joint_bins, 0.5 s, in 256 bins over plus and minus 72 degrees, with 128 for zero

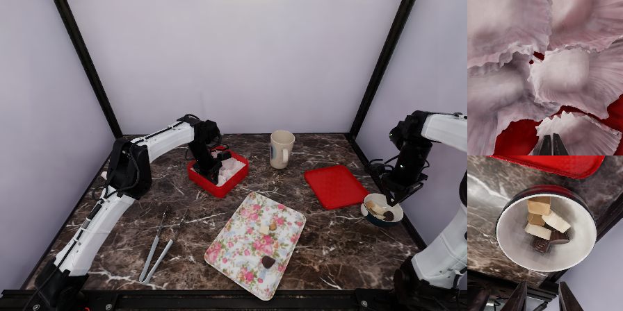R joints -10 95 74 -78 6 -38, 246 -471 115, -17 -5 -98, 43 -90 -3, 32. L joints -32 153 142 -76 20 8, 410 78 24, -14 -31 -94, -63 -71 33, 4. Camera -171 -3 652, 76 1 -65, 0 -100 -1

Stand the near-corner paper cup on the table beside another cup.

128 128 128 128 128 128 82 128 125 129 126 128 128 8
